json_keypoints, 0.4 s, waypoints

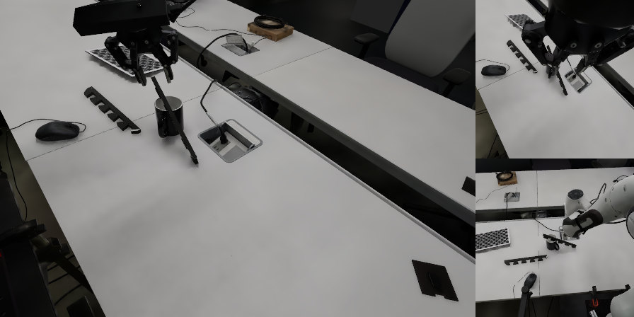R 520 182 258, 18 -5 -98, 79 -58 18, 50. Camera 296 -299 552, 51 48 -71, 75 -65 10
{"arm": {"points": [498.1, 187.9, 375.8, 492.4, 202.6, 251.8, 548.0, 161.9, 264.2]}}

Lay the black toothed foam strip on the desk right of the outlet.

{"arm": {"points": [549.0, 212.0, 254.6, 539.6, 228.9, 131.1, 607.1, 216.8, 144.0]}}
